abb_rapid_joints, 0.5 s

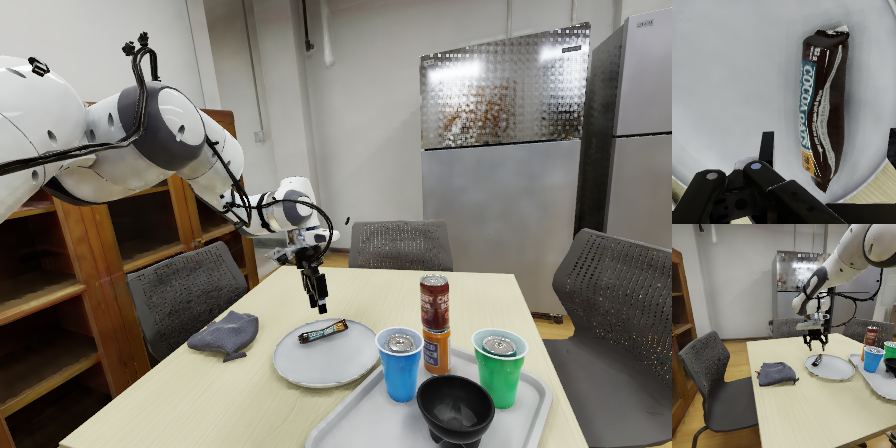R joints 13 61 -19 -68 9 117 46, 710 -19 84, -17 -14 -98, 74 63 -22, 72. Camera -12 -339 501, 92 32 -24, 30 -95 -10
MoveAbsJ [13.2,60.7,-18.7,-67.9,8.6,116.6,45.5], vmax, fine, tool0;
g_MoveTo 72.2;

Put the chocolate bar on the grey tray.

MoveAbsJ [12.8,62.6,-18.3,-70.0,9.1,120.6,45.0], vmax, fine, tool0;
g_MoveTo 71.7;
